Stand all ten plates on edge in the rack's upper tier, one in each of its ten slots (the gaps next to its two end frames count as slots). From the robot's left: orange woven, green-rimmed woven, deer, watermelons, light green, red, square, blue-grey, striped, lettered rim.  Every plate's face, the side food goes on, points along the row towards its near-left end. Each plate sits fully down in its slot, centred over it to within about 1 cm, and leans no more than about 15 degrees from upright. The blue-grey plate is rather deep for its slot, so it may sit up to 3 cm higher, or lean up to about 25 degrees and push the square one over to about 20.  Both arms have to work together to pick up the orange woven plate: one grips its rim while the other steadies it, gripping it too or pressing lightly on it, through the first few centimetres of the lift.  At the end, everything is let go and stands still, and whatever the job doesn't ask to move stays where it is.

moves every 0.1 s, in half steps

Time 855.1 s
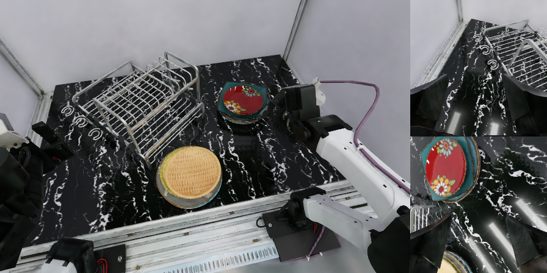C555 R555644366507564576578544455086 L401609323456515588588489546087

R503498507500500508460
R507496516503498515460
R514492531504496529460
R513488546508494540474
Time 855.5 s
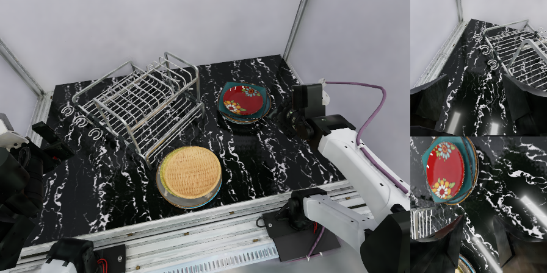C555 R558645368504566575572550452039 L401609323456515588588489546087

R509482557510490549478
R501474564516484552489
R503464576520482553500
R506452591522480553500
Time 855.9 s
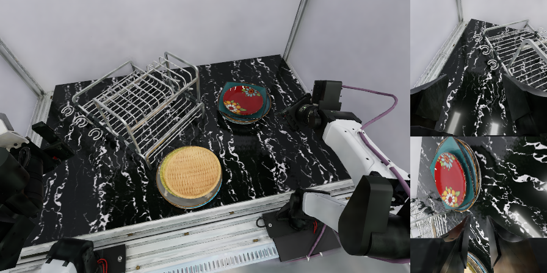C555 R563647375489566574558565450023 L401609323456515588588489546087

R499444577522482541500
R486456581526484532500
R475474574528488524500
R476492577524490521500
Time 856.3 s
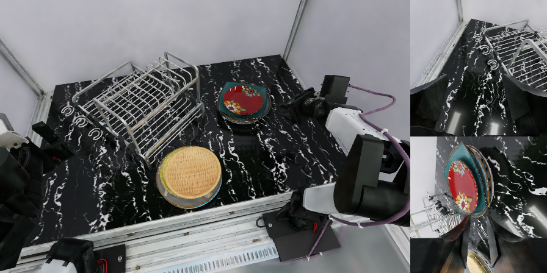C555 R564648384477561576548575455023 L401609323456515588588489546087

R481496562519494516500
R478498547518494510500
R475494534517494506500
R474502527516494503500
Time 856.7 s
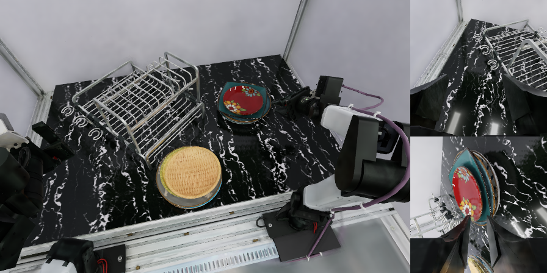C555 R562651390473557578545579458023 L401609323456515588588489546087

R477512522510496502500
R482510519510498502500
R486502518510498502500
R488500518510500500500
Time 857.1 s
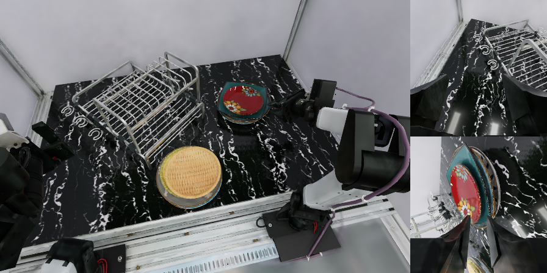C555 R560654391471556578545580460023 L401609323456515588588489546087

R491502516508500500500
R489506516508500500500
R489508514506500499500
R491502513506502499500
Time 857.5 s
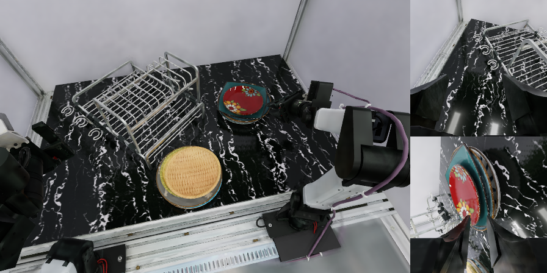C555 R559656392471555578545580460023 L401609323456515588588489546087

R493496513506502499500
R496492511508502500500
R498492510506500501500
R496492509
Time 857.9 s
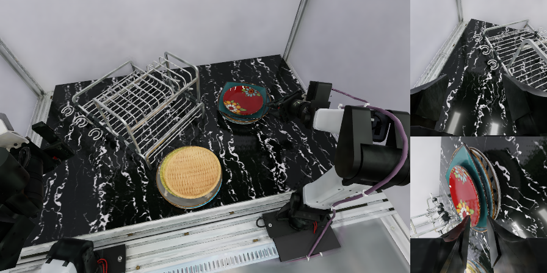C555 R559656392472555579545580460023 L401609323456515588588489546087

R496494507
R496492507
R496492507
R496492507
R496492507
R496492507
R496492507
R496492507
R496492507
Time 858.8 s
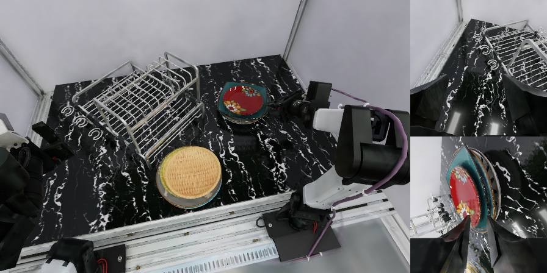C555 R559656393472554579545580461023 L401609323456515588588489546087

R497494505
R495496503
R495496503
R496496501
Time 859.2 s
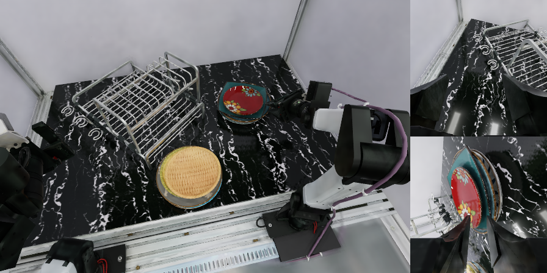C555 R559656393472554580544581461023 L401609323456515588588489546087

R496496501
R496498501
R496498501
R496496501
R496498501
R496498501
R496498501
R491500502504498499500
R489504506
R487508505506498499500
R487514503
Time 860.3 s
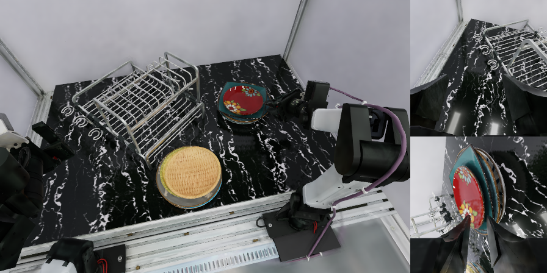C555 R557656394470552580545582464023 L401609323456515588588489546087

R489516504506500499500
R493510507506500499500
R492510509507502497500
R494510511507502497500
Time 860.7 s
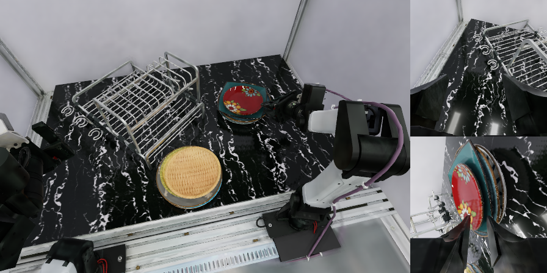C555 R555658395469550581545583466023 L401609323456515588588489546087

R494510509505502497500
R494512509
R496512509
R494510509
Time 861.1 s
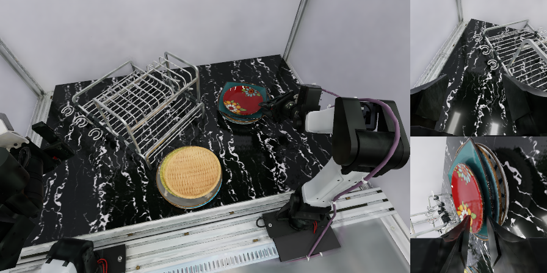C555 R553659396469549581546583467023 L401609323456515588588489546087

R494512509
R494512509
R496510509
R496510511
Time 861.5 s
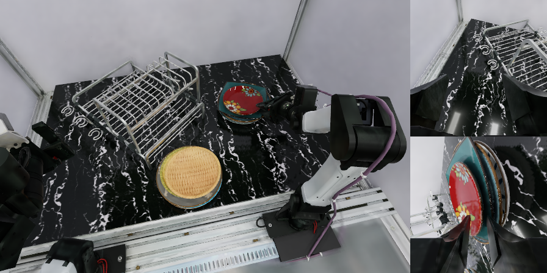C555 R552661397469549581546583467023 L401609323456515588588489546087

R495510513
R495508513
R495506513
R497502514
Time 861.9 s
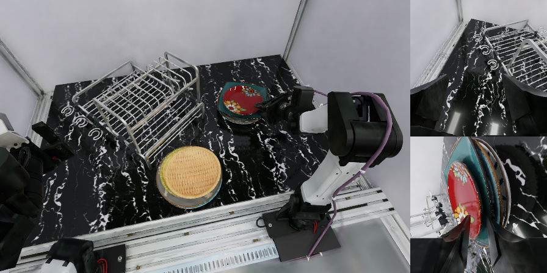C555 R550663398468549581545583468023 L401609323456515588588489546087

R502502513
R504502509
R505502507
R505502507
R507502507
R507502507
R505502507
R505502507
R505502505
R507502507
R505502507
R505502505
R505502505
R505502505
R505502507
R505502507
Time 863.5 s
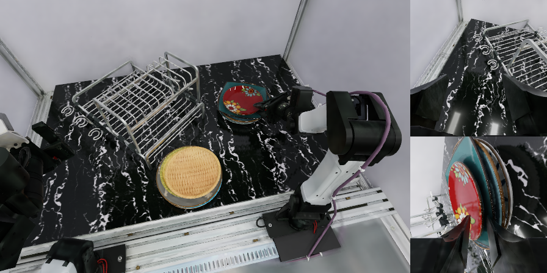C555 R550663398469548582545583468023 L401609323456515588588489546087

R505502505
R505502505
R505502505
R505502505
R505502505
R505502505
R505502505
R505502505
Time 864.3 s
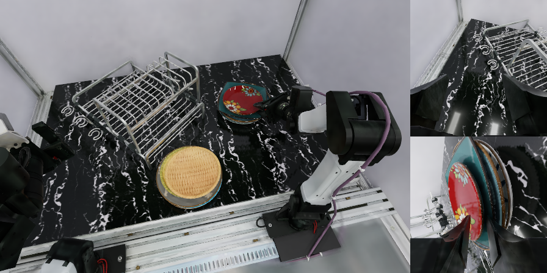C555 R550663399470548582545583468023 L401609323456515588588489546087

R505502503
hold
hold
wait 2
R501504496498500500493
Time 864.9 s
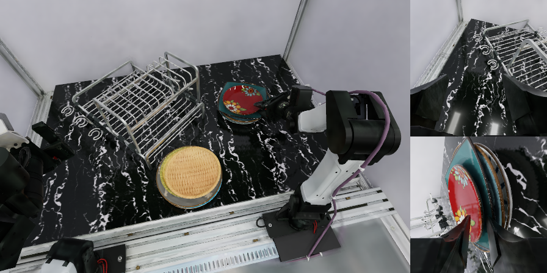C555 R550663399471549582545583467022 L401609323456515588588489546087

R503508496498500500493
R503508495498500500488
R503506495500498500493
R503504496502498500486
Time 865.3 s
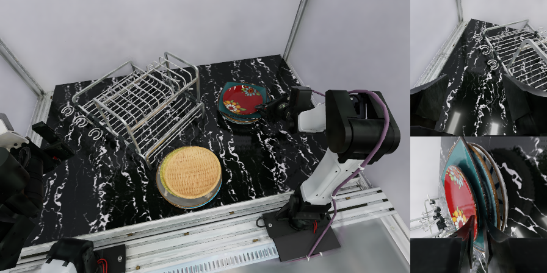C555 R551665399472551582546582465008 L401609323456515588588489546087

R501500496502498500491
R499498496504498501495
R499498496504498501495
R501498496504498503495
R501494496500498498495
R501488496497498495495
R499478496492498488495
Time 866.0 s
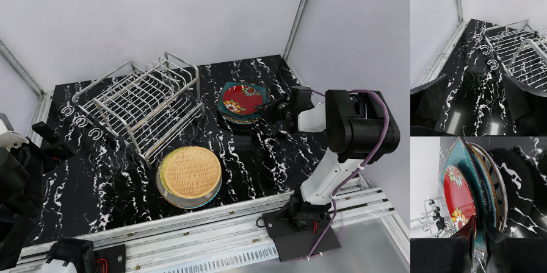C555 R551665399472551581546581465007 L401609323456515588588489546087

R501468496487498483495
R501456494481498474495
R501448494478498467495
R501440494473498462495
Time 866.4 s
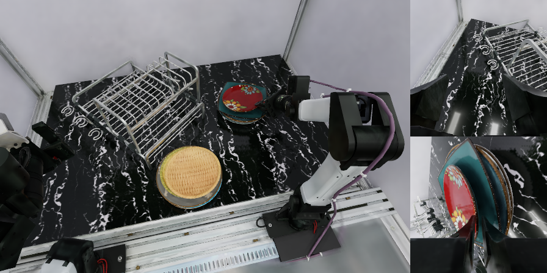C555 R551660400477562575555572457007 L401609323456515588588489546087

R502434492470500457495
R502432490468500455495
R503432486468500455495
R502438488468500457495
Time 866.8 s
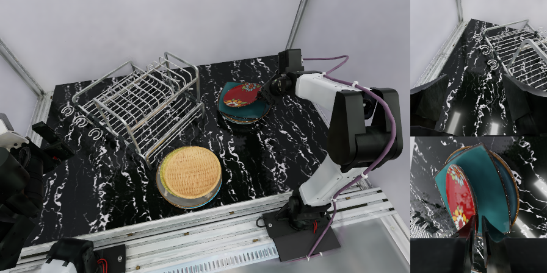C555 R550650401492576564569551449006 L401609323456515588588489546087

R502448492466502456495
R495444485468498455495
R490434471473494452495
R481406453489484453495
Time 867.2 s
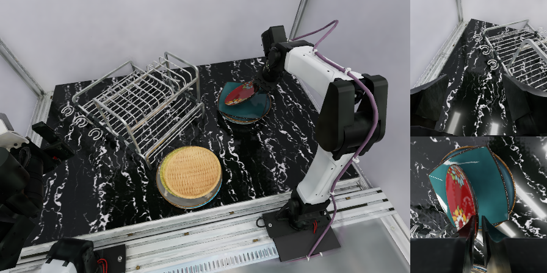C555 R546642401507585552580527446006 L401609323456515588588489546087

R476384440503476456495
R473374433516470462495
R474360427525468466495
R475340432538466475495
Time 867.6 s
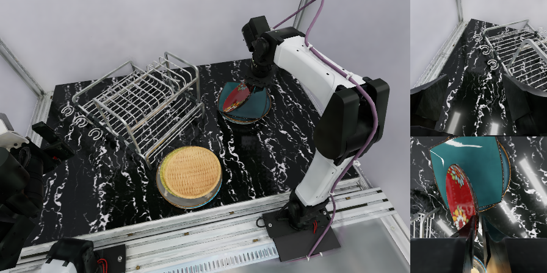C555 R539631391514583554592510461006 L401609323456515588588489546087

R488362457536478485495
R488366461539476488495
R486376460538474485495
R475376450540468482495
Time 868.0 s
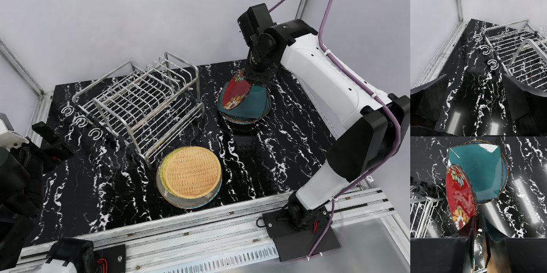C555 R535617384512575565597505477006 L401609323456515588588489546087

R463366439544462484495
R465358440548462487495
R473362443549466488495
R474370446550466486495
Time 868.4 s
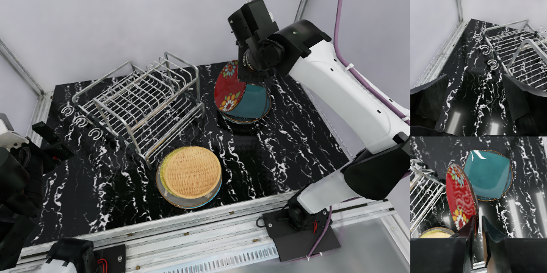C555 R527604374501564577600498501006 L401609323456515588588489546087

R472382445548466485495
R470388449548466487495
R469392451549468492495
R466394454550468494495
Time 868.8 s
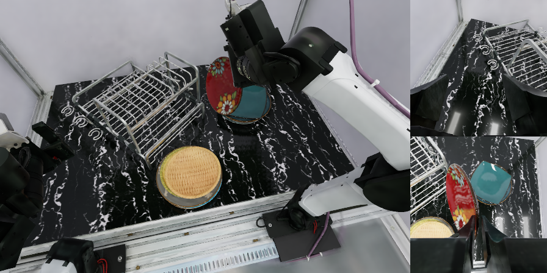C555 R520594364488553584596485523006 L401609323456515588588489546087

R464396456550468496495
R459400459548468495495
R446398477546470495495
R430394492544472497495
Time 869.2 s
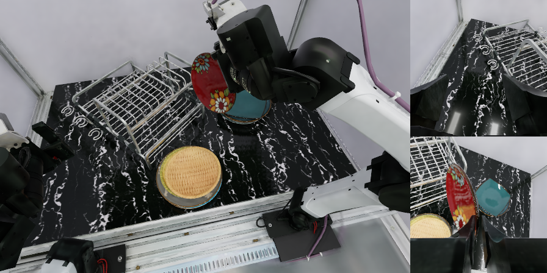C555 R512585356473541587587471540006 L401609323456515588588489546087

R438402514534484503495
R449408528527494510495
R467422534519502516495
R482432529515504517495
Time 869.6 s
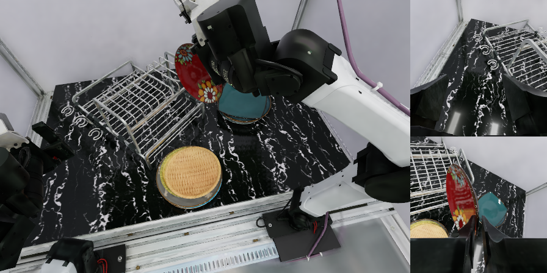C555 R503579358468536588581463545006 L401609323456515588588489546087

R487436524514504519495
R494440521512504521495
R494444519512506521495
R494446521512504521495
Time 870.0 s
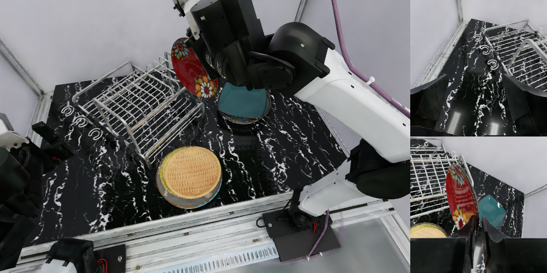C555 R501577360468535588581463544006 L401609323456515588588489546087

R490446520510504520495
R492446521510504520495
R492446517510504522495
R500452510510502520495
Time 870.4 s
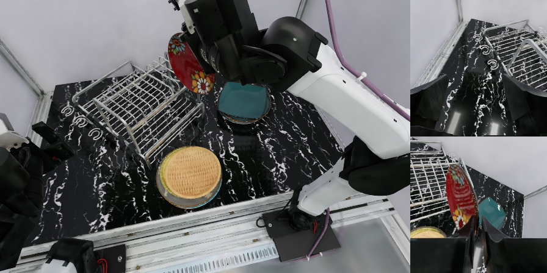C555 R499575362469534589582463543006 L401609323456515588588489546087

R503456507508502520495
R503456507508502520495
R505456507508502520495
R503458507508502520495
R503458507509502518495
R503458507509502518495
R503458507509502518495
R503458507508502520495
R503458507508502520495
R503458507508502520495
R503458507508502520495
R503458507509502518495
R501458504509502518495
R500462502509500518495
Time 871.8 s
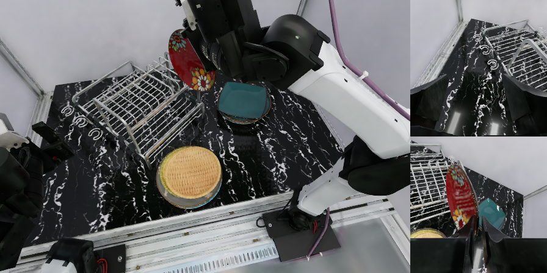C555 R499574363469533589583464542006 L401609323456515588588489546087

R500468502507500516495
R500472500505500513495
R500474500506500511495
R502474500506500511495
R502474500506500511495
R502474500505500513495
R500474500505500513495
R502474500505500513495
R502474500506500511495
R482478509507500514495
R466480518509500514495
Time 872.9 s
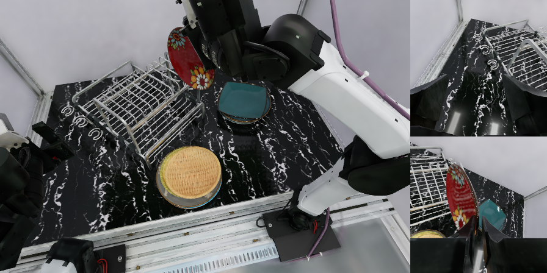C555 R499573363468531590584465542006 L401609323456515588588489546087

R440484533509500516495
R419492545509498514495
R426490540509498514495
R428490542509498514495
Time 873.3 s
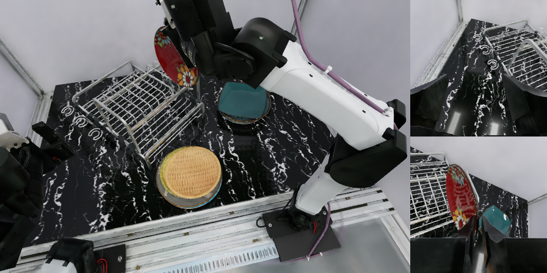C555 R489576368468530590584464542006 L401609323456515588588489546087

R432482543509498516495
R443470539511500518495
R438478544509500518495
R434490546507498514495
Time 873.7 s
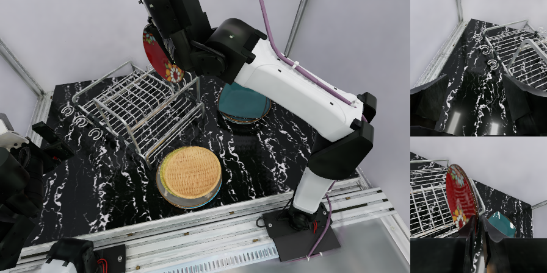C555 R480578374468529590584465541006 L401609323456515588588489546087

R443488539507498514495
R445500538505498513495
R453508531506498511495
R456504528507498514495
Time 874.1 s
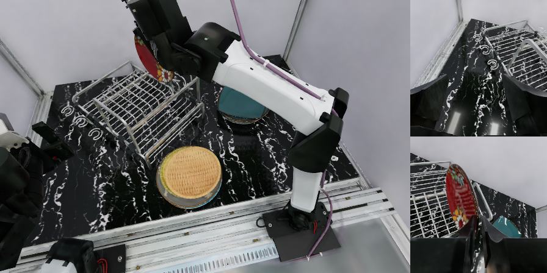C555 R472583380468529590584465541006 L401609323456515588588489546087

R465494521507498514495
R472494515507498514495
R482498511507498514495
R484502509505498513495
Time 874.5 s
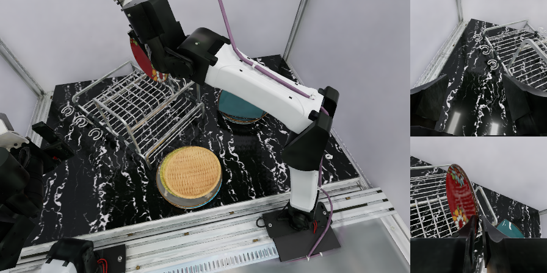C555 R469585382467527590585466541006 L401609323456515588588489546087

R486510507504498511495
R491504504504498509495
R491498504506500511495
R491498502506500511495
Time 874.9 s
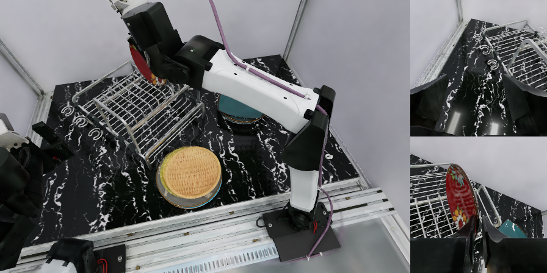C555 R467589383467528590584466541006 L401609323456515588588489546087

R493500503506500511495
R496500501504500509495
R500494498504500509495
R505490497503500507495
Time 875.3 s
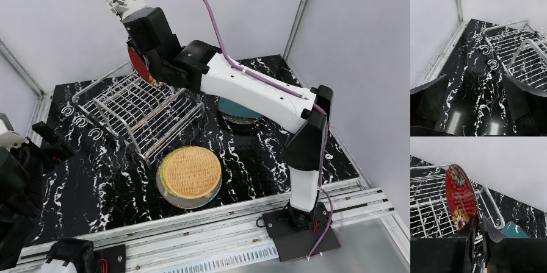C555 R466590383466526590585467542006 L401609323456515588588489546087

R505488497503500507495
R507488497503500507495
R507486497503500507495
R507486497503500507495
R507486497503500507495
R507486497503500507495
R505486497503500507495
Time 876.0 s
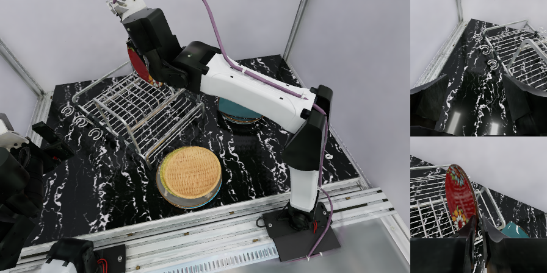C555 R465591383466526590585467542006 L401609323456515588588489546087

R507486497503500505495
R509484496503502505495
R509482496503502505495
R509482496
R511482496
R509482496
R509482496
R509482496
R509482496
R511482496
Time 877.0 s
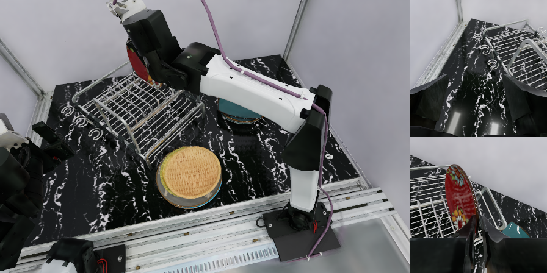C555 R465591383465526590585468542006 L401609323456515588588489546087

R509482496
R509482496
R509484498
R509484498
R509484498
R507484497
R507484497
R507484497
R507484497
R505486497
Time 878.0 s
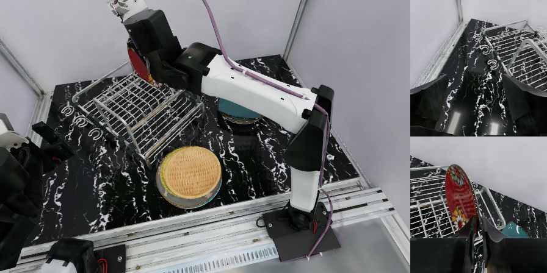C555 R466591383466526590585468541006 L401609323456515588588489546087

R505486497
R502488498
R502492498
R500492498
R500492498
R500492498
R500492498
R497494493504500501495
R496498489506500499495
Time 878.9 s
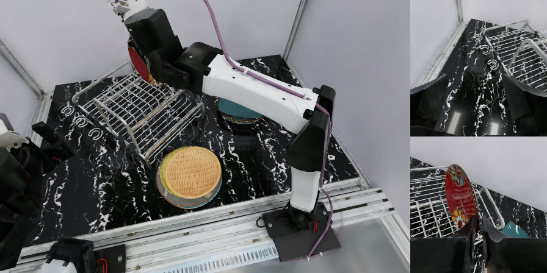C555 R466590383466525591586468541006 L401609323456515588588489546087

R494498489508500500495
R495498487511502498495
R491500484511502496495
R491500484511502496495
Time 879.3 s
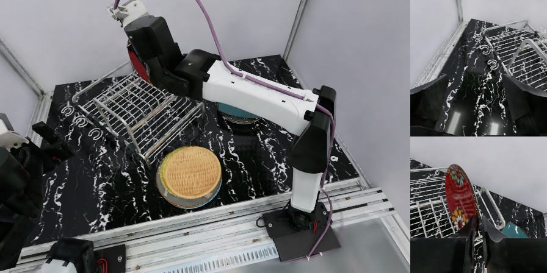C555 R466591382467522592585466539006 L401609323456515588588489546087

R491502484511502496495
R493498486511502496495
R495496487511502496495
R494498489509502498495
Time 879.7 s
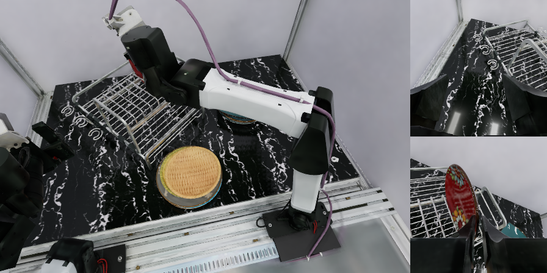C555 R464593380467520592585463538006 L401609323456515588588489546087

R496502489509502498495
R496502489506500499495
R498504491
R499502494
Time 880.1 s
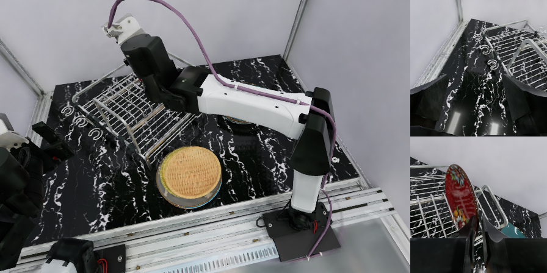C555 R464596379468519593584461537006 L401609323456515588588489546087

R499500494
R499502494
R499506494
R499506494
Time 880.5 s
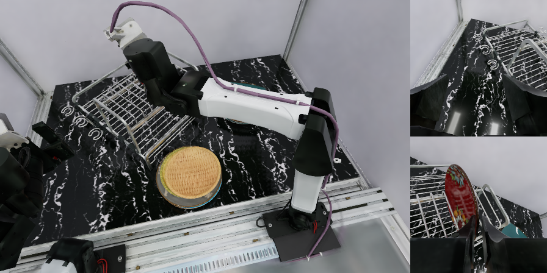C555 R464597379468518593584461537006 L401609323456515588588489546087

R499508496
R499508496
R498506498
R500506498500500502495
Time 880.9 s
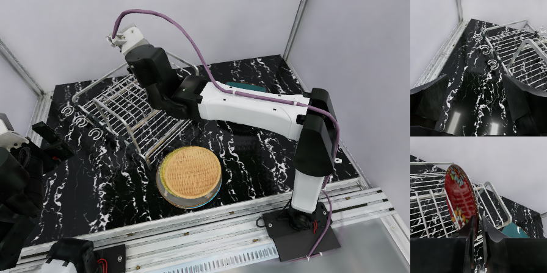C555 R464600379468518593584460537006 L401609323456515588588489546087

R502504500497500504495
R504504501
R504508503495500505495
R502514502494500507495
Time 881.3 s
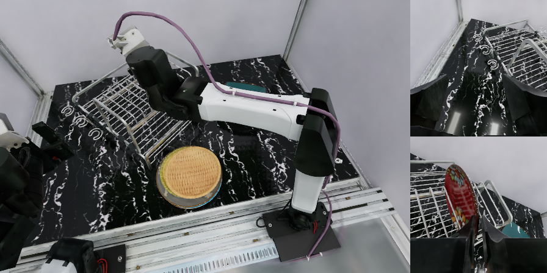C555 R465601379468519593584461537006 L401609323456515588588489546087

R501512504494500509495
R503516505493500507495
R503516507493500507495
R503514507493500507495
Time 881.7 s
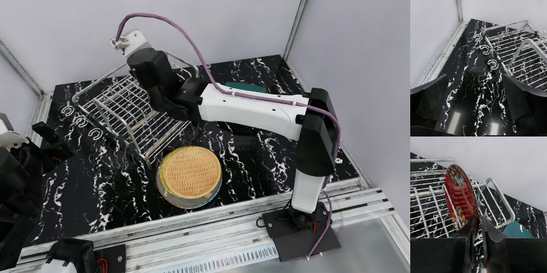C555 R465603379468520593585463537006 L401609323456515588588489546087

R503520505491500504495
R505524505492500500495
R504528503490500498495
R504534503491498496495
